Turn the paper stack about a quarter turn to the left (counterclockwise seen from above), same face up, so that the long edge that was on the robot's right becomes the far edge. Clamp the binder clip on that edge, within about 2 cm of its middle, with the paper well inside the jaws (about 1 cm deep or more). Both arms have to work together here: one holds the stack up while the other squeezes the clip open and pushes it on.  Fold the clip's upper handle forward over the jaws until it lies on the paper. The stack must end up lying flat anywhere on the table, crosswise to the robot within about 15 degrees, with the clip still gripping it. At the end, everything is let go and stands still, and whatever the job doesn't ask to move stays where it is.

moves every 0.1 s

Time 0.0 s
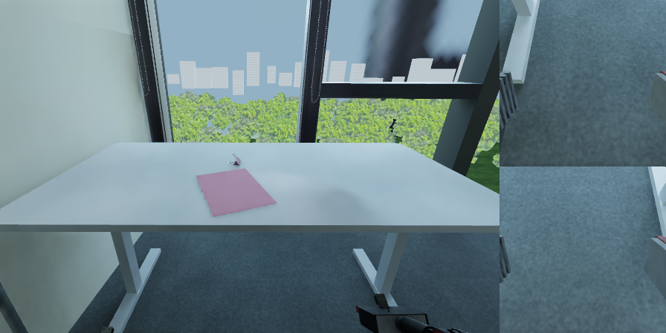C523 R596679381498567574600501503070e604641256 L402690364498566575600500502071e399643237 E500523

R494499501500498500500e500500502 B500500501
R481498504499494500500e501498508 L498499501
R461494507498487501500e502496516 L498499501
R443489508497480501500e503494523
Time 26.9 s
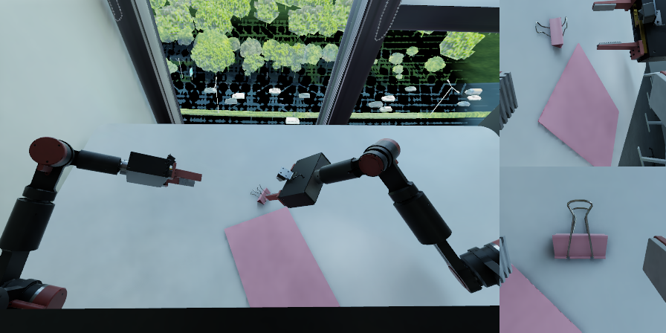C552 R519650347443577530546500589069e609621280 L466632341590543508543416466071e388624270 E500552

hold
hold
hold
R498504501
R496508501
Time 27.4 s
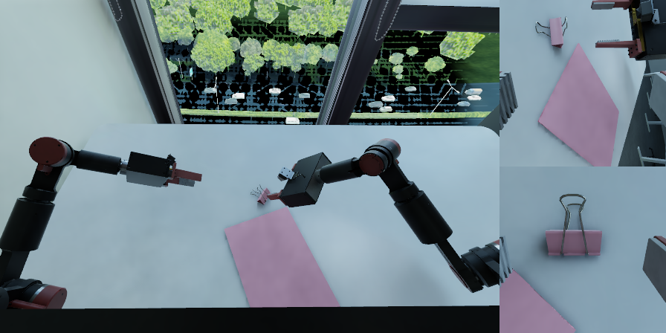C552 R520651347443577530547500588069e609621280 L466632341590543508543416466071e388624270 E500552

R493517503
R490524503
R489524503
R489521504
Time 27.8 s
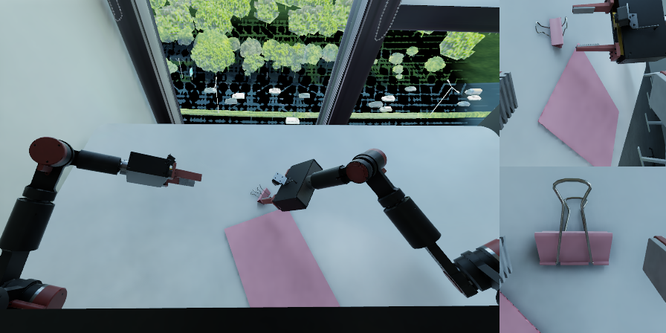C552 R516660349443577530547500588069e606623279 L466632341590543508543416466071e388624270 E500552

R489517505
R490514505
R492510503500500501474
R495508502500500501474
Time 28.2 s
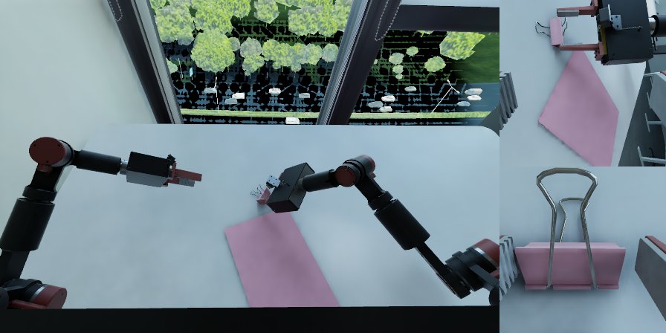C552 R512666351443576530547500588055e603623278 L466632341590543508543416466071e388624270 E500552

R498504501500500500483
R499500500500500500493
R500500500500500500493
R500500500500500500493
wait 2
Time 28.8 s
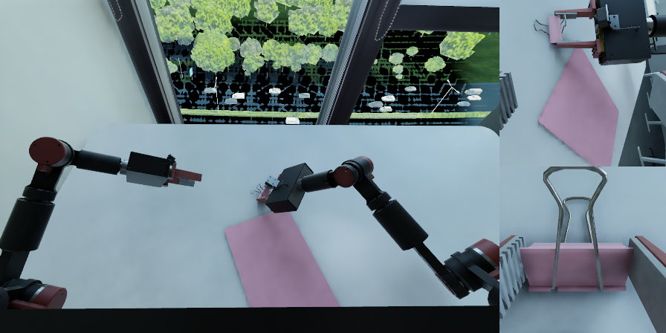C552 R512666351443576530547500588050e603623278 L466632341590543508543416466071e388624270 E500552

R500501500500500499514
R500501500499500499507
R499501501
R498502502
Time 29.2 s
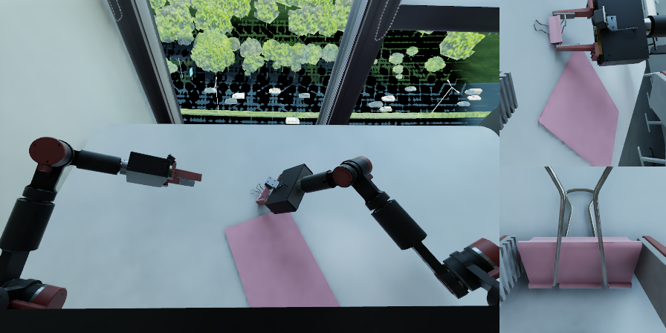C552 R512668351443577529547501588058e602623279 L466632341590543508543416466071e388624270 E500552

R499501501500500500482
R500500500500500500482
R500499500500500500490
R499499500500499500490
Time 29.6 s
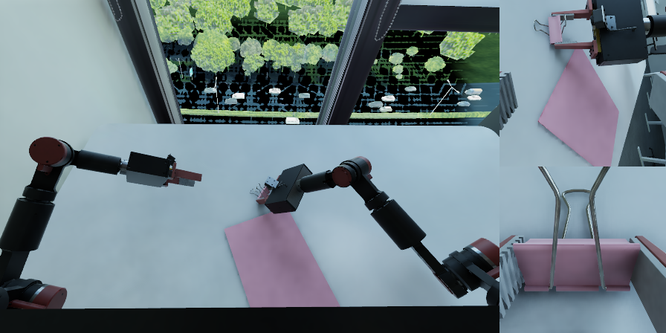C552 R511668351443577529546501589050e602623279 L466632341590543508543416466071e388624270 E500552

R499500500500500499490
R499499500
R500499500
hold
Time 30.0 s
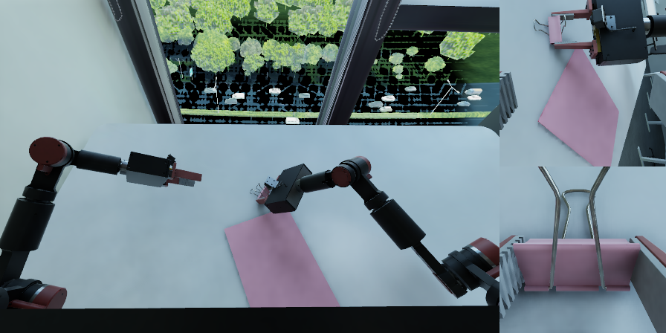C552 R511668351444577529547500588050e602623279 L466632341590543508543416466071e388624270 E500552

hold
R500495500
R500491500 L501500500499500499500
R498483499500501501490 L502500499
R497477498499503501490 L503500499499501499500
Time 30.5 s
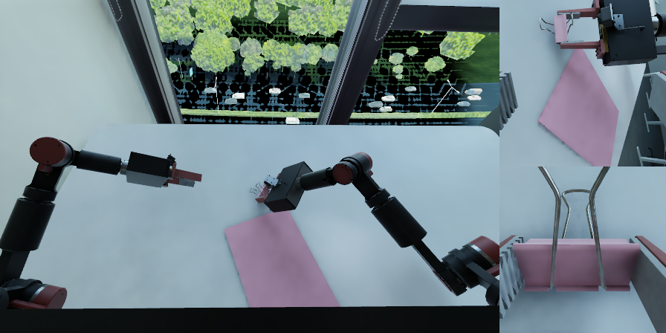C552 R511663350444577529548501588050e601623279 L466632341590543508543416467071e388624270 E500552

R491477493498510503490 L504500499499502498500
R487478488497515504490 L505500499499502498500
R481481482496519505490 L505500498498502498500
R478482480495522506490 L504500498498502498500
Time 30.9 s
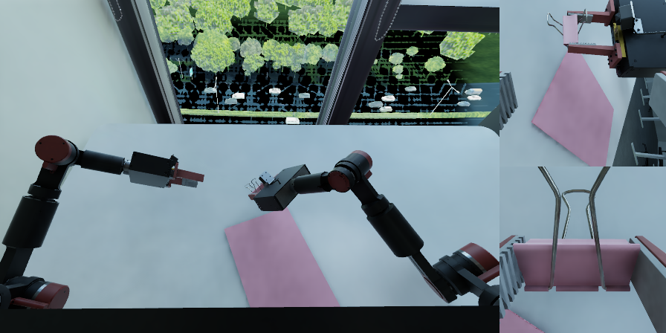C552 R505654345448576539568510573050e595625276 L468632340591541504540414467071e389624271 E500552

R477483478495523507490 L505500499
R477483479496523507490 L507501499499502499500
R478485480496521506490 L513504499
R480485481496520506490 L518506500499501499500
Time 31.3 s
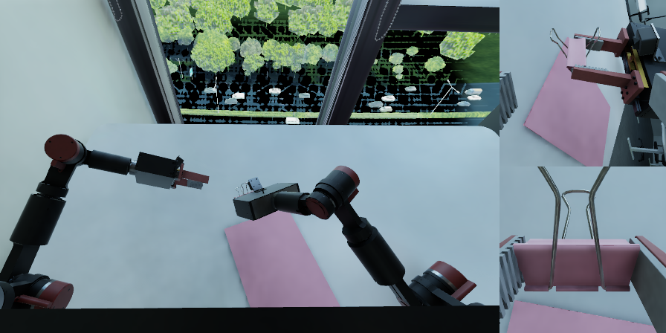C552 R496648337456574550587521545050e582628267 L472634339592540501538413467071e392624272 E500552

R485488486497514504490 L522507500
R489492490498509503490 L524509500
R495496496499505502490 L518507500
L512504500
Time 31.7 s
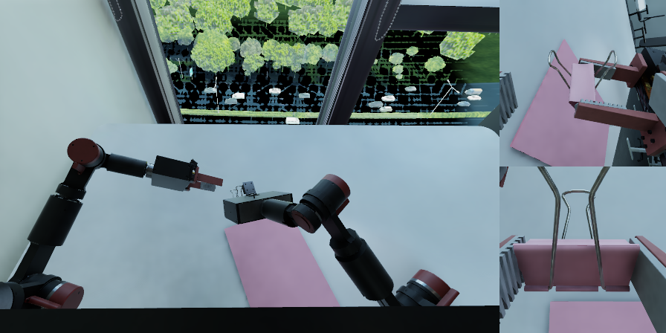C552 R493646334459574553591526534050e575629263 L480637340592539501537413467071e396625272 E500552

L506501500
hold
hold
hold
L505502501
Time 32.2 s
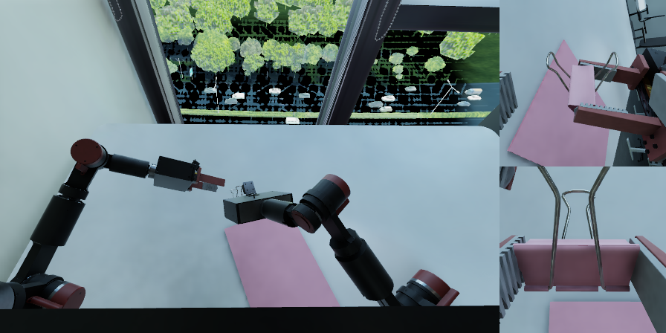C552 R493646334459574553591526534050e575629263 L481637340592539501537413467071e398625272 E500552

L510503502
L517506502
L523509502
L523509502
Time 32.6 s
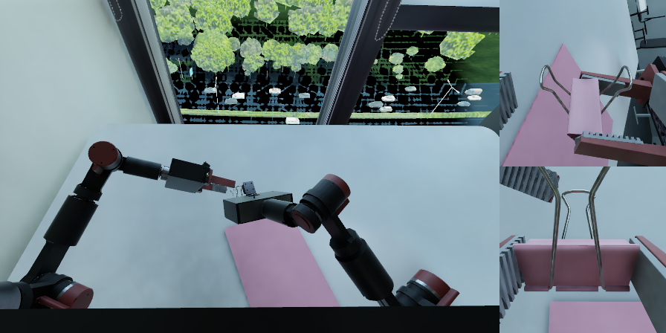C552 R493646334459574553591526534050e575629263 L489641341592539501537413468071e402625273 E500552

L522508501
L517506500501500500480
L513504500501500500480
L507502500500500500488
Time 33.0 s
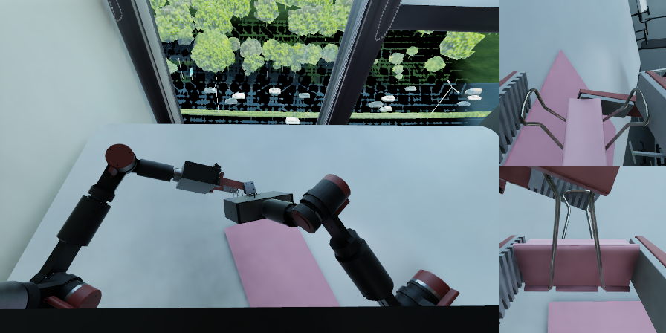C552 R494646334460574553591526533050e575629263 L495643341592539502537414466056e406625273 E500552

L502500500500500500495
L500500500500500500495
L501500500500501500495
L501500500500500500506
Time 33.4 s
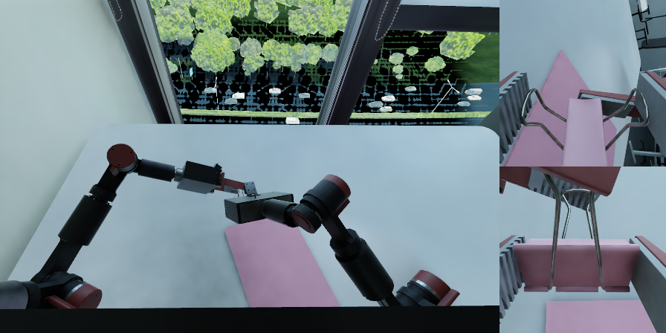C552 R494647334460574553591526532050e575629263 L495643341592539501537414466055e406625274 E500552

hold
hold
hold
hold
hold
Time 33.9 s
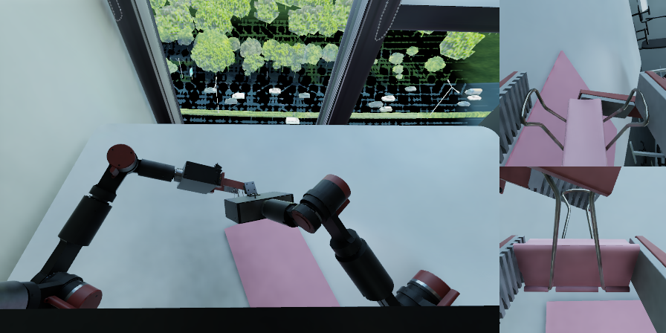C552 R494647334460574553591526532050e575629263 L495643341592539502538414466055e406625273 E500552

R499498499500499500520
R499498499500499500520
R499499500500500500513
hold
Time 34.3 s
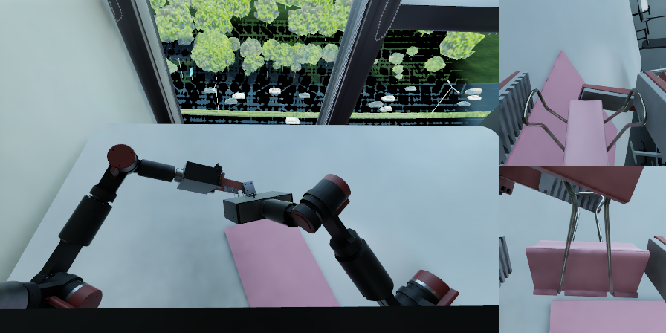C552 R493646333459574553590526534069e574629263 L495643341592539502538414466053e406625273 E500552

hold
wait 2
R502497496
R504494493
R510491485
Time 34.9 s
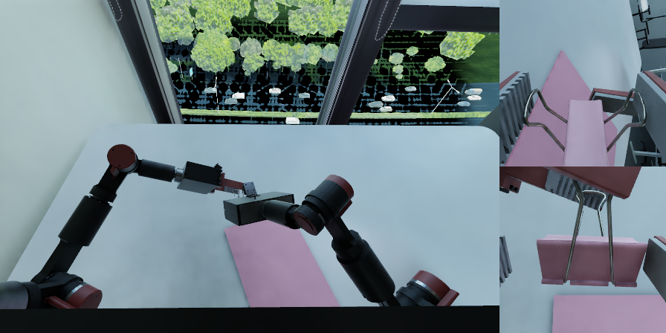C552 R494643331459574553590526534069e575629262 L495643341592539502538414466053e406625273 E500552

R516489478499500499500
R525495472497499496491
R532501470497499495491
R538508468496499493489
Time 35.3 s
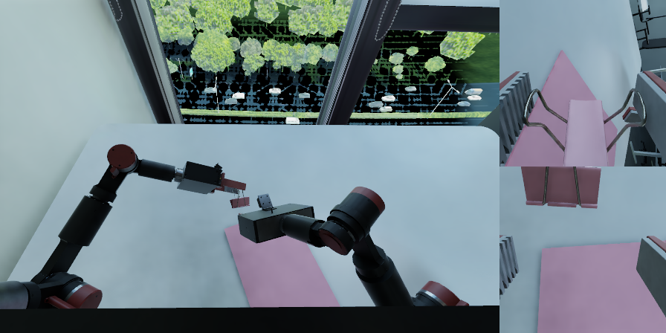C552 R505642319463578550591522535060e579631258 L495643341592539502538414466053e406625273 E500552

R542512467495499492492
R543514467495499492490
R543514467494499492493
R543514466494498492490
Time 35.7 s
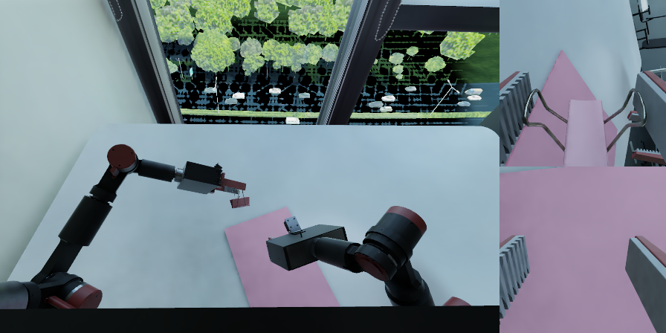C552 R523648305471586543593513535048e589634252 L495643341592539502538414466053e406625273 E500552

R543513467495498492492
R543513467495499491490
R543513466495499491492
R541513468495499492493
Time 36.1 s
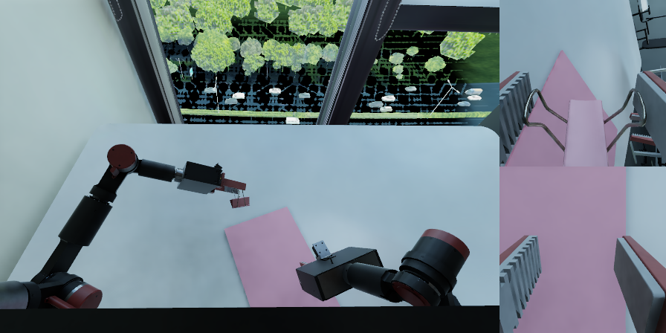C552 R541653291481591536593504536037e599635245 L495643341592539502538414466053e406625273 E500552

R539512470495499493500
R528509478496499495500
R519506485497499496500
R509502493
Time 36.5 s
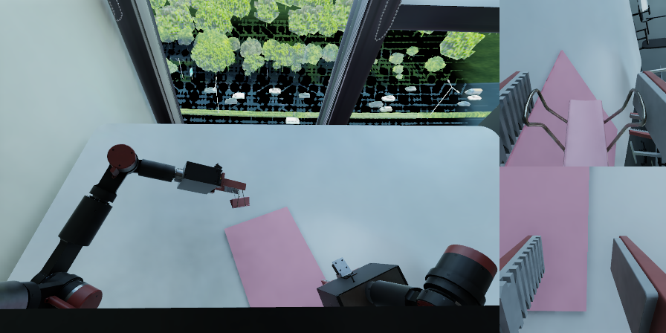C552 R551657284487594532593500537035e606635240 L495643341592539502538414466053e406625273 E500552

R502500498
hold
hold
R500506501
R499513502501501500500
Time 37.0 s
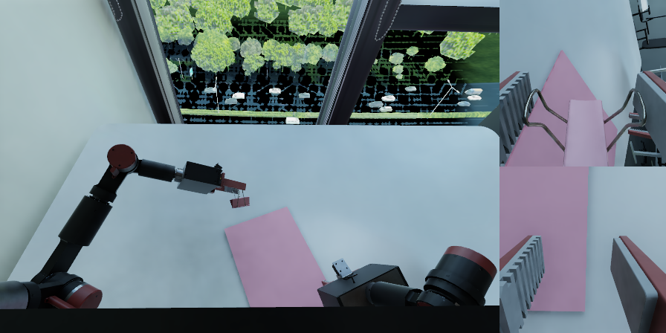C552 R552657283487594532593500538035e607635239 L495643341592539502538414466053e406625273 E500552

R499520503
R499524504500501501500
R499520504
R500514502
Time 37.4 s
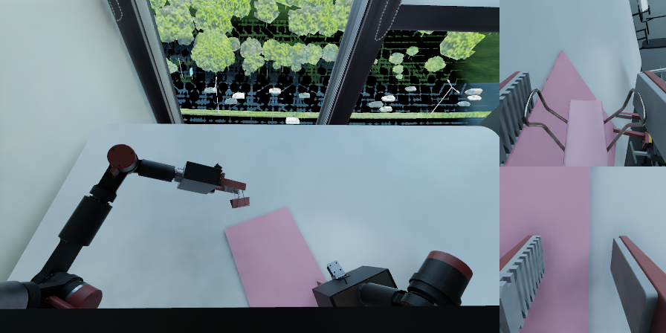C552 R551666285487594532593500536035e613634234 L495643341592539502538414466053e406625273 E500552

R499507502500500500465
R500504501500500499465
R499502500500500500475
R499500500500500500487
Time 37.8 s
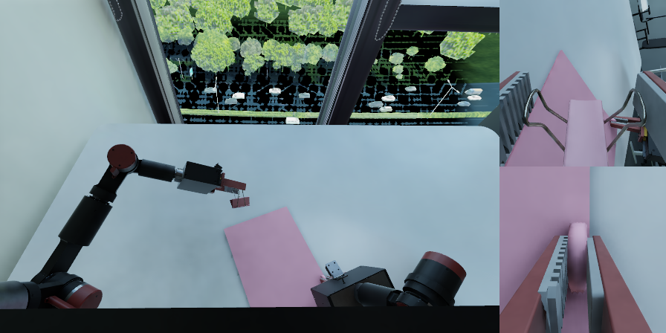C552 R551668286487594533593500536009e613634233 L495643341592539502538414466053e406625273 E500552

R500500500500500500492
R500500500500500500492
R500500500500500500492
hold
R500496500 L501499500501502499506
R500493501 L502498501502503498500
R498490508499494500492 L504496502505506497500
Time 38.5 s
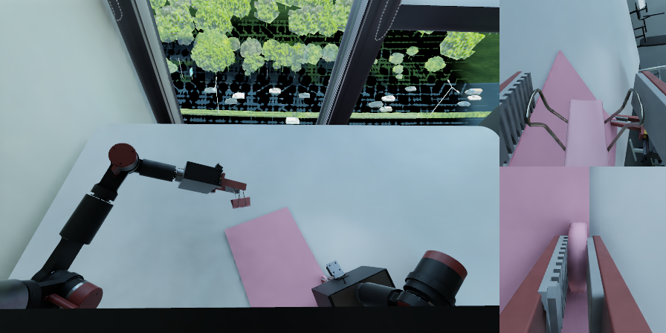C552 R551667286487594531592500538009e613634235 L496643341593538500535414463051e407625275 E500552

R496488516499489500492 L506496503508508496500
R492489528500482500492 L507495504508509495500
R490492536500476500492 L508495503509510494500
R487494540500474500492 L508494503509510494500
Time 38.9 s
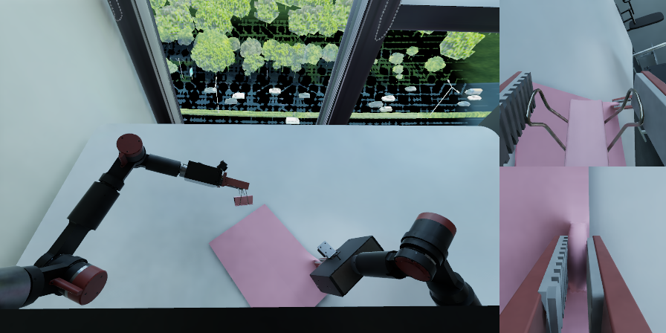C552 R548664295480594526580500560009e613633248 L499642343594532493525417450051e408621281 E500552

R484495541500474500492 L508493504509510495500
R480495541500474501492 L508493504509510495500
R477494541500473501492 L508494504509510494500
R473494539501473501492 L507494504508510495490
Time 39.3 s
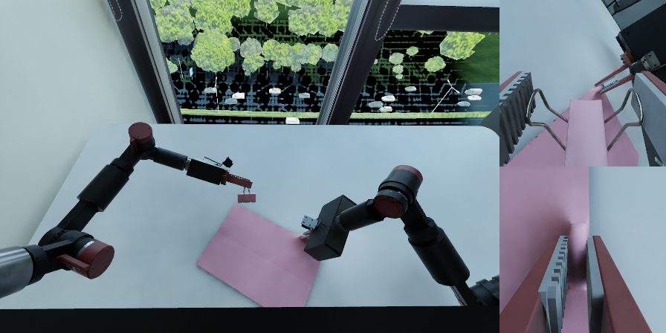C552 R539662315470594515545500589009e610627269 L502641344595527481508424435049e412612291 E500552

R470493538501474501492 L506494504507509495490
R468492535500474500492 L505495502505506496491
R466490533500474500492 L503496500503503498494
R473486522500480500492 L501499499502501499490
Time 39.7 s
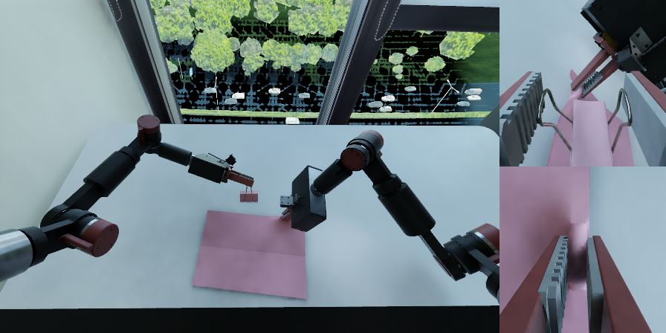C552 R526659328467594503509500600009e602618286 L503640345594524476501429430040e415605297 E500552

R480482511500487500492 L500501498501500499491
R489479499500493500492 L500501498500500500492
R496477491 L500501498500500500494
R499483491 L500500498500500500495
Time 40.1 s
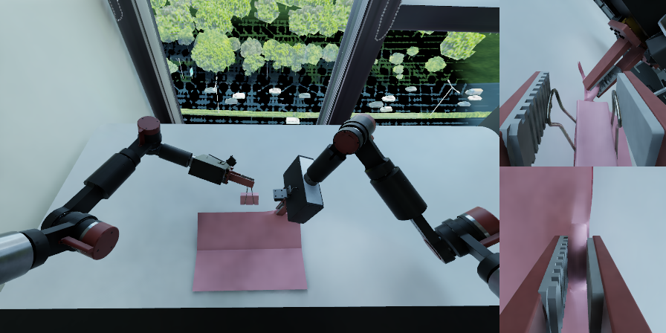C552 R522651327467594499500501600009e597614292 L504640344594524476500429430033e415606296 E500552

R499488494
R500494497
R500498499e497502497
Re497502497 L500500500500501499507
